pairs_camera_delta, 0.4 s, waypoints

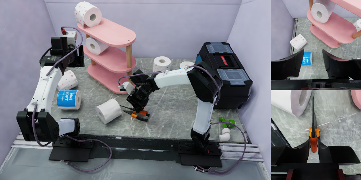R 10 103 1088, -43 52 74, 37 -65 67, 23. L -293 -145 994, 3 -32 95, 100 3 -3, 63. Camera 884, 0 -72 -69

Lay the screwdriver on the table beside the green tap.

R: position x=+5 y=-6 z=-10 rotation rx=+0.2 ry=-0.5 rz=-0.1 grip=-23 | L: position x=+0 y=+0 z=+0 grip=+1
